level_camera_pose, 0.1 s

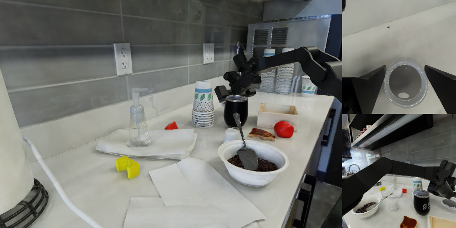R 255 238 903, -27 69 67, 93 0 37, 71. Camera 302, -1 31 95, 100 3 0
R564560476473569567593500537071

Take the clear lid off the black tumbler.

R563566477471569566592500540068
